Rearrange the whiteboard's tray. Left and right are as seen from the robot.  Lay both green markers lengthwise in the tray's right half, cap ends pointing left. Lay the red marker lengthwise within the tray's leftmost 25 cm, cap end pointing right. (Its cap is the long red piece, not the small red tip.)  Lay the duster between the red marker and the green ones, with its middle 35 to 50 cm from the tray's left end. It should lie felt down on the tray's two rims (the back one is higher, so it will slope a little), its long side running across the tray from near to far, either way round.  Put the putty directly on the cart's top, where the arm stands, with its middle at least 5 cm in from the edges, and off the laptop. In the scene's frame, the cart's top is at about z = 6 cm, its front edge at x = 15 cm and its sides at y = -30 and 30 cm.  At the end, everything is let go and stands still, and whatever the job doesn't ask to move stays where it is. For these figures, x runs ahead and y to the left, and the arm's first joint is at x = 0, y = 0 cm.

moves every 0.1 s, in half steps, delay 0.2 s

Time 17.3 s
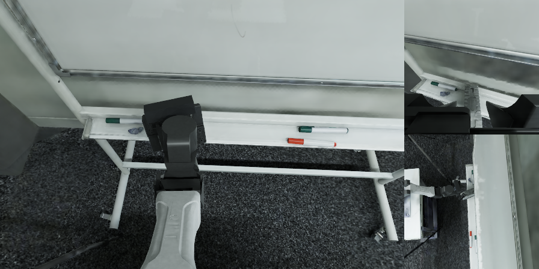C563 R485643331482537591597494522073

R505506519499500495500
R504502509
R503502502
R504502500
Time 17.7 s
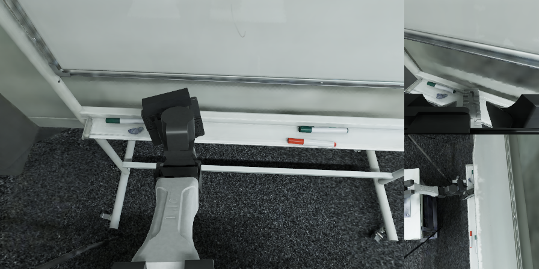C563 R485645335481539590597492524073

R504502500
R504502500
R504502500
R503502502
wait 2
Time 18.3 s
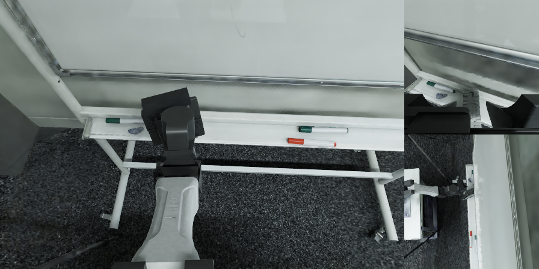C563 R485645335481539590597491524073

hold
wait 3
R502520497495496497500
R507538492490492497500
R507550492488492497500
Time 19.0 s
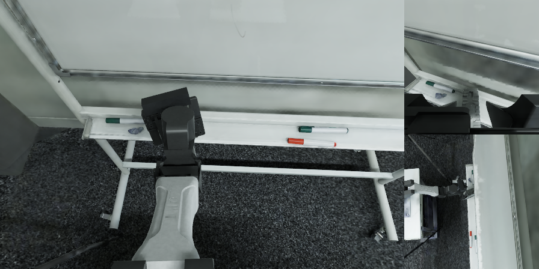C563 R485646336482540590597490524073

R505554491489494498500
R502546492493494500500
R502540492493496503500
R501532494493496503500
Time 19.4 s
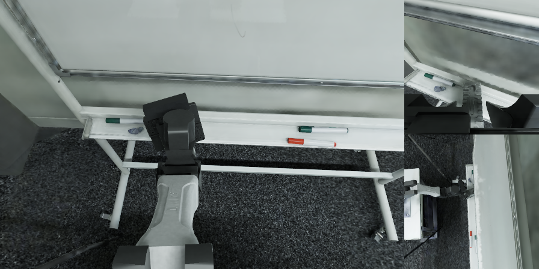C563 R485655334481547586596489527073

R504530493495498501500
R503520495
R504512498
R504506498
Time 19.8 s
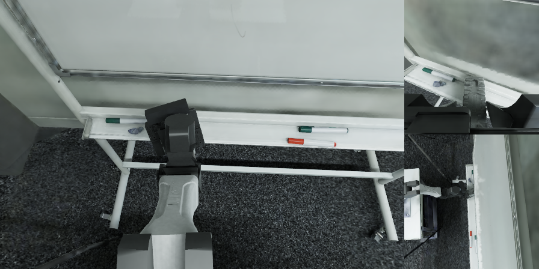C563 R485660333480550584595490528073

R504502498
hold
R504500500
hold
R504502498
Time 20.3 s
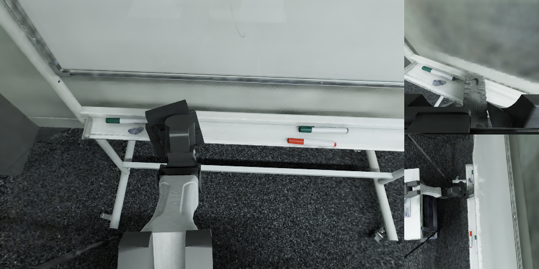C563 R485661333480550584595490528073

R504502498
R505504496
R506506494
R505506496
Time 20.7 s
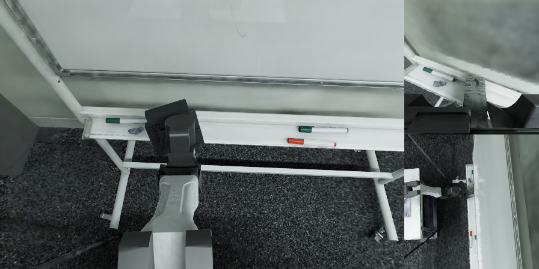C563 R485660333479549584595491529073

R503506495
R500506496
R500506496
R500504496
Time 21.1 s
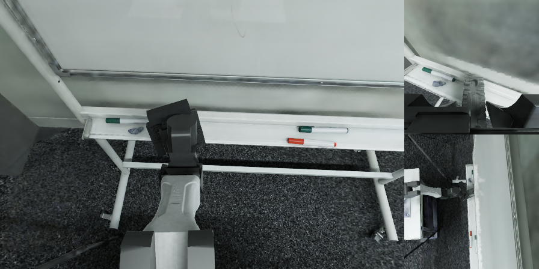C563 R486660333479549584595491529073

hold
hold
hold
hold
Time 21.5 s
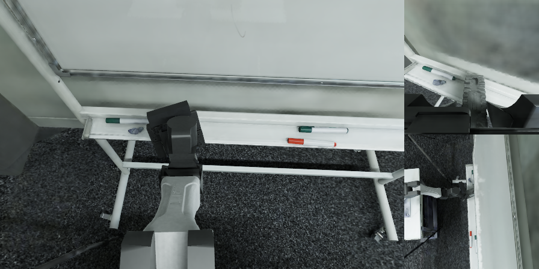C563 R486661333479550584595491529073

R499498502500500500472
R499498502500500500472
R499498502499500502485
R501498503500500500492
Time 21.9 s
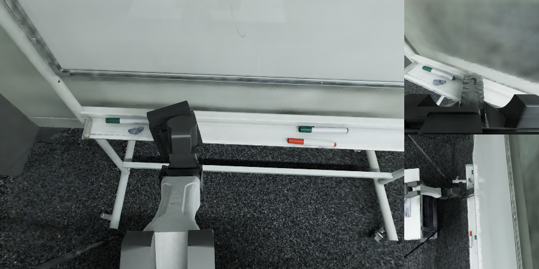C563 R486661333479550584595491529054

R499496502500500500492
R499496502500500500492
R500476504504500500490
R499456509509500501490
R500446512511500502490
R499434513513500501490
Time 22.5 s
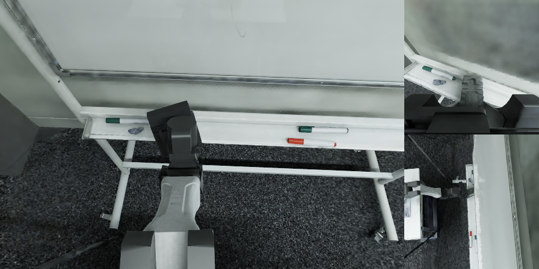C563 R486661333479550584595491529054

R499434513513500501490
R500436512513500501490
R500436512513500501490
R500436512513500501490
R500438512513500501490
R500440512512500500490
R499448509511500502490
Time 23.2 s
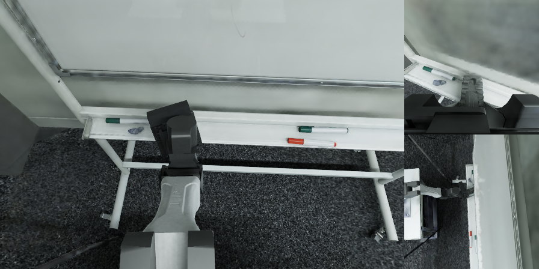C563 R486660333479549585595491529054

R500468507506500501490
R501490503
hold
hold
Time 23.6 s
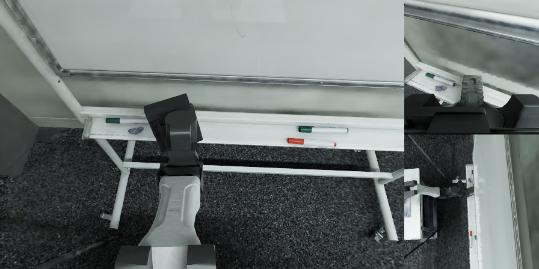C563 R486653334479545587595490528054

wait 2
R533502508498510503490
R565502513499522506490
R599498522501534510490
R616498528500540512490
R621506528499544513490
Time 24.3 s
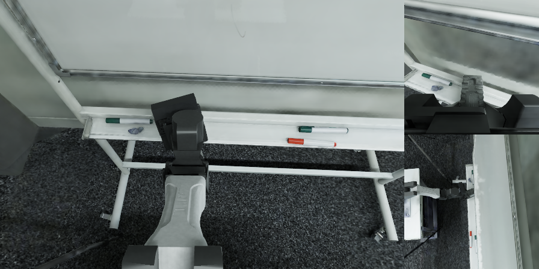C563 R491653334482545587597492524054

R620520525496544514490
R583558510488534512490
R548588498483524509490
R516592493483514506490
